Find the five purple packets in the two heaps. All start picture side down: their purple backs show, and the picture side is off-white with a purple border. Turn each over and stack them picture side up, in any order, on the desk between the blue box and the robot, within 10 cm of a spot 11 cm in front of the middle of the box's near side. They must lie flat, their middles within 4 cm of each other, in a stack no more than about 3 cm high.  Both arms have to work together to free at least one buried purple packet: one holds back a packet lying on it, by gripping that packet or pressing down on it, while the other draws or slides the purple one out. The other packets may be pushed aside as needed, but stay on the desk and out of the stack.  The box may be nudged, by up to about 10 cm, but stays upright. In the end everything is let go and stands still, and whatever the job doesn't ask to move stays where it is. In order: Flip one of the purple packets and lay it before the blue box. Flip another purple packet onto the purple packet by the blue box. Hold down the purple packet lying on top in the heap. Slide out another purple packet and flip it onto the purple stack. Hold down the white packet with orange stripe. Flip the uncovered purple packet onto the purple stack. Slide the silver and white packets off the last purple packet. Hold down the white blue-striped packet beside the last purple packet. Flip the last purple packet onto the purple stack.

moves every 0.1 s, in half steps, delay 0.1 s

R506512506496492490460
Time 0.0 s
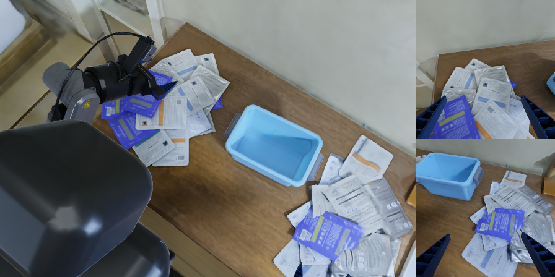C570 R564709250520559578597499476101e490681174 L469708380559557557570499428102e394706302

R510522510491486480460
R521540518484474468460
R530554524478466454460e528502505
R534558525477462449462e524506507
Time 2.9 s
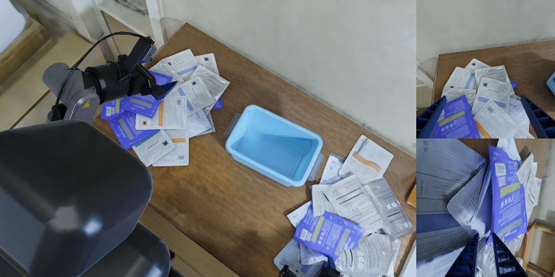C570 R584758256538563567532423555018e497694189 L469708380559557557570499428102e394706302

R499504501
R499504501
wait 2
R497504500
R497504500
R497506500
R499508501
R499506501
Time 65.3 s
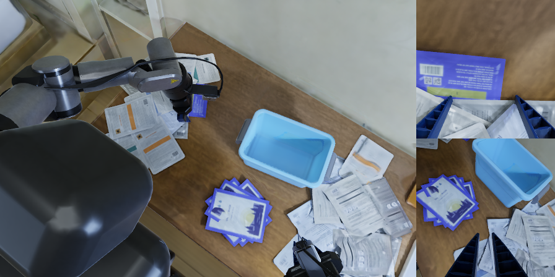C570 R554718266489571570588475540018e526639169 L483760375519598505500505400085e413675348

L490502496
L496502499e501492504
L497502500e504492504
L497502500
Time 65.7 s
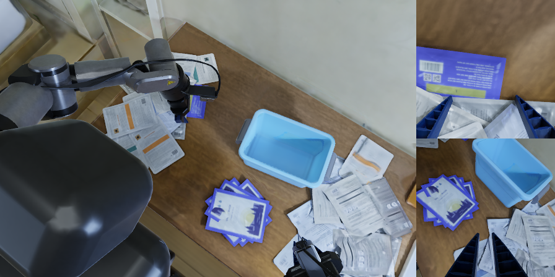C570 R554718266489571570588475540018e526639169 L482760374519598505500505400085e411675349

hold
hold
R486498517507498498500 L500496500500500503494
R471494533513496498500 L503490500500500503494
R446492562523492497500 L506466500500500500460
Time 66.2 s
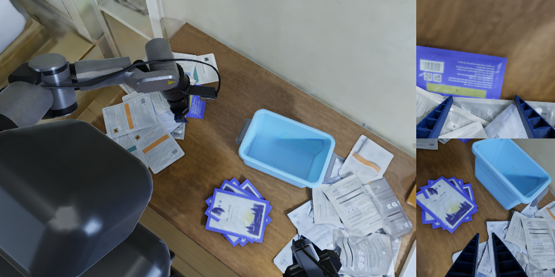C570 R553718268489569572587473540018e526641169 L481760374518598505500505400082e411674349

R429492584531490494500 L508446500500502497460
R419502597531490494500 L492436514498506482460
R421512599528492494500 L472438526495512468460
R421520599524490490500 L434456545495516459465
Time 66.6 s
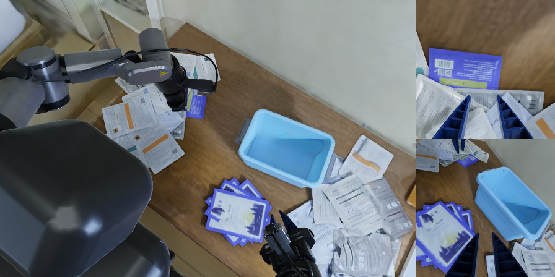C570 R540718285488554583583460538018e526651171 L480750375525597503497504400027e404671351

R422526600522490488500e529570551 L419466549496518452482e356484488
R422530600518490487500e568540580 L400488551500514466500
R428538597518488487500 L400502545504514476500
R457532553507490490500 L445504525503508486500
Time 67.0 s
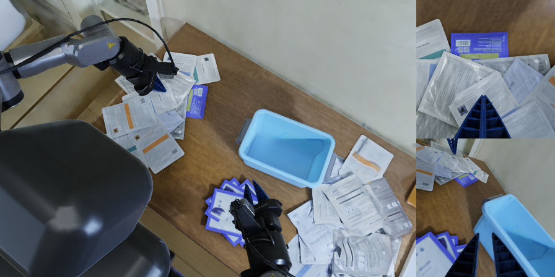C570 R525723305487541590577447536018e533662181 L463745384550586496483505402000e379668350

R482508521 L483500512
Re494508500 L510492501
Re491508497 L510494501
L509494503
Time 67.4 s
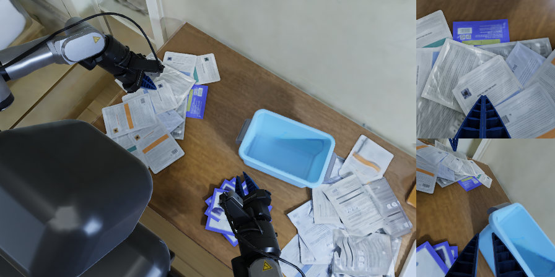C570 R521726309485540590574444537018e536666187 L457746386553585495482506402000e375668348

L509494503
L506494503
L504496501
hold
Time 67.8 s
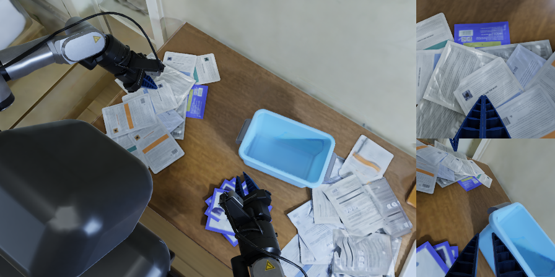C570 R521726309485540590574444537018e536666187 L458745387554584495482506402000e375668348

hold
hold
hold
R486504520503496494500 L496514501
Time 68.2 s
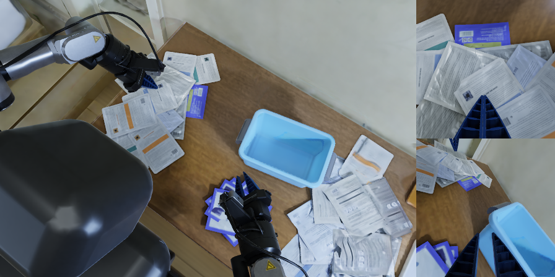C570 R521726309485540591574444537018e537666188 L458745387554584496482507402000e375669348

R474508541504492487500 L489528503
R449514576504488476500 L483538503499502501500
R435520601504486467500 L482540502
R425526611501482465500 L489524500
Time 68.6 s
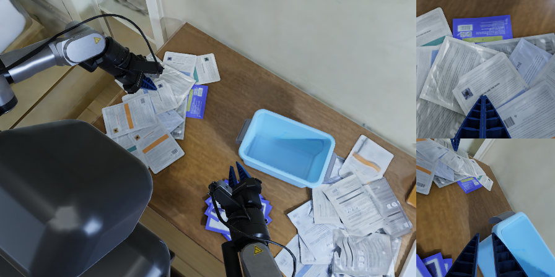C570 R516729320487540591565434538018e542669201 L457750388554584495480507402000e376670347

R424530613498484465500 L494510497
R428536611494486463500 L497504497
R428540609491488463500 L497504497
R434548603487488462500 L497504497
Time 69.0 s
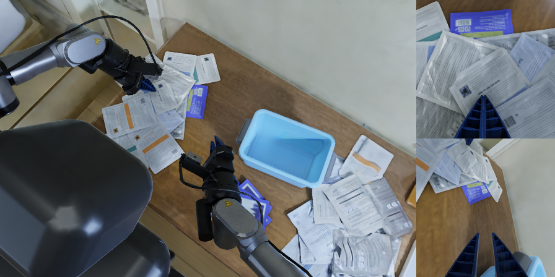C570 R502738341490547588542422546018e544676232 L456752388554584495480507402000e376671347

R435552599482488461500 L497504497
R447550586484488465500 L499502499
R456546571484488468500
R475538548487494476500
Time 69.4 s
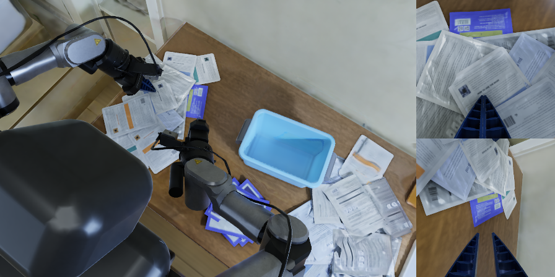C570 R491749359497559580518421559018e533678260 L456752388554584495480507402000e376671347

R479522536493496482500
R493512516496498490500
R497502506
hold
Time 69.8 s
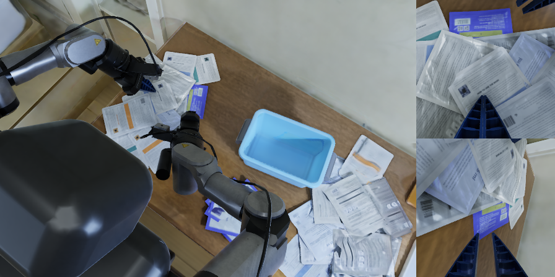C570 R487753365501564577509423563018e525677270 L456752388554584495480506402000e376671347

hold
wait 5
R500508500 L497506500
R500516503 L496510499
R499526501 L494514500
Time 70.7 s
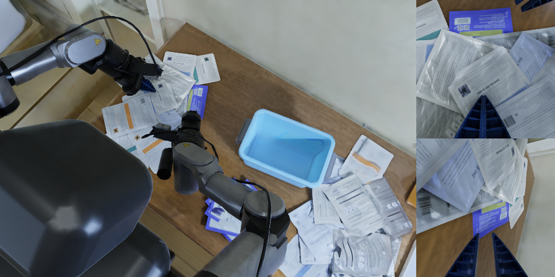C570 R488754366502564577508423563018e525677270 L455753388554584495480506402000e377672347

R499532501500498500500 L494518500501502499500
R500528500 L497518500
R499522499 L500514500
R496512499 L501508501
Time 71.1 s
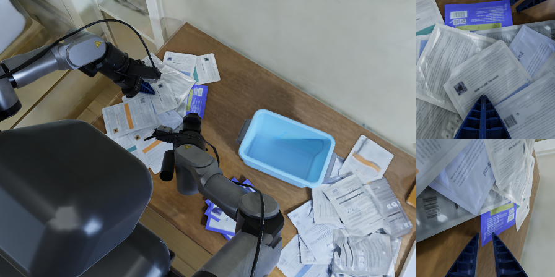C570 R488759366501563577507423563018e523679269 L454756388554584495479507402000e377673346

R496510499 L500506500
R497508497
R497508494
R498508493
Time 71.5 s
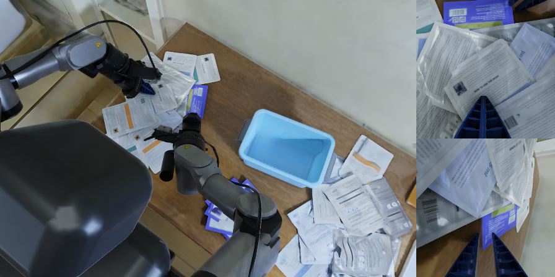C570 R488760367501563578507422563018e522680269 L454757388554584495479507402000e377674346

R498508493
R498508493
R498508493
R497508494
R497508494
R498508493
R498508493
R498508493
R497508494
R497508494
R498508493 L500502500
R498508493 L500504500
R498508493 L500504500
R498508493 L500506500
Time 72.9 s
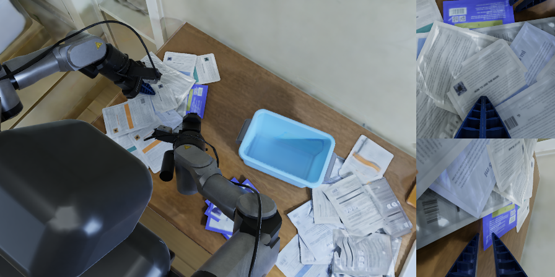C570 R488760367501563578507422563017e522680269 L454757388554584495480507402000e378674346

R498508493 L500504500
R498508493
R498508493
R498508493
R498508493
R498508493
R497508494
R497508494
R498508493
R498508493
R498508493
R498508493
R498508493
R498508493 L500504500
R498508493 L500506500
R498508493 L500508500
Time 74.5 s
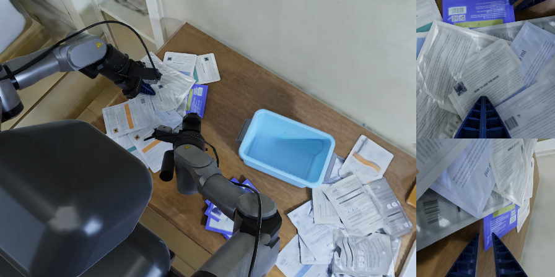C570 R488760367501563578507422563017e522680269 L455758388554584495480507402000e378674346

R498508493 L500508500
R498508493 L500506500
R498508493 L500506500
R498508493 L499506499
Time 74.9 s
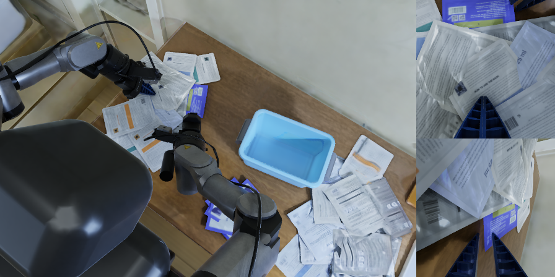C570 R488760367501563578507422563017e522680269 L455758388554584495479507402000e378674346

R498508493 L499506499
R498508493 L499506499
R498508493 L499506499
R498508493 L499506499
R498508493 L499506499
R498508493 L499506499
R498508493 L499506499
R498508493 L499506499
R498508493 L499506499
R498508493 L499506499
R498508493 L499508499
R498508493 L499508499
R498508493 L499510499
R498508493 L499512499
R498508493 L499510499
R498508493 L499510499
R498508493 L499510499
R498508493 L499510499
R498508493 L499510499
R498508493 L499510499
R498508493 L499510499
R498508493 L499510499
R498508493 L499510499
R498508493 L499510499
R498508493 L499510499
R498508493 L499510499
R498508493 L499510499
R498506493 L499508499
R501502493 L499506499
R507500493 L499504499
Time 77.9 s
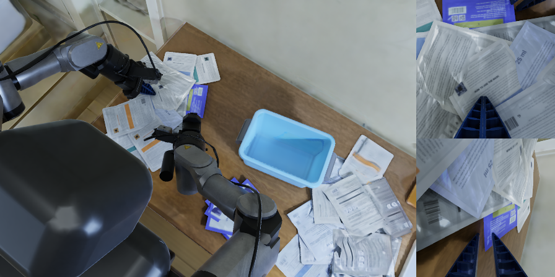C570 R488760367501563578507422563017e522680269 L455758388554584494479507402000e378675346

R513496496 L499502499
R521496498 L499504499
R524498501 L499504499
R517498505 L499504499
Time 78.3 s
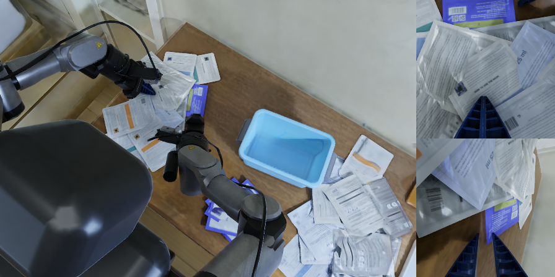C570 R491760366501564577508423563018e524679268 L455758388554584495479507402000e378674346

R511500511 L499504499
R509500514 L499504499
R504500515 L499504499
R503500517 L499506499
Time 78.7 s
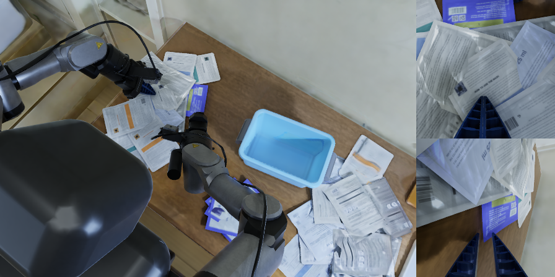C570 R493760368501563577507423563017e524679269 L455758388554584495479507402000e378674346

R503500517 L499506499
R503500511 L499504499
R503500508 L499504499
R503500506 L497506497
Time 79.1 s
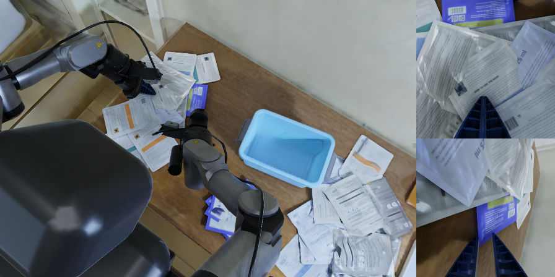C570 R493760370501563577507423563017e523678270 L455758388554584495479507402000e378674346

L497506497
L497506497
L497506497
L497506497
L497506497
L497506497
L497506497
L497506497
L497506497
L497506497
L497506497
L497506497
R500500503 L497506497
R500500506 L497506497
R500502503500500500490 L497504497
